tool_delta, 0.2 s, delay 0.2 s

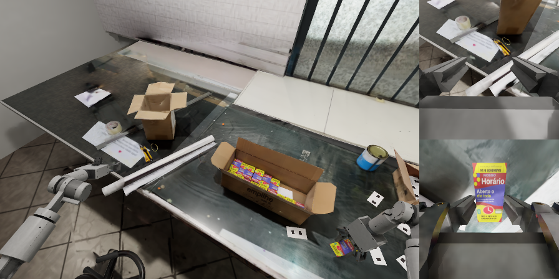R 554 904 243, 0 100 -1, 22 -1 -98, 49. L -483 795 585, 0 68 73, 100 0 0, 74. Base. Camera 1007, 0 73 69, 100 0 0

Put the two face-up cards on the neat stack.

R510517506499498512496 L500500500 B500500501
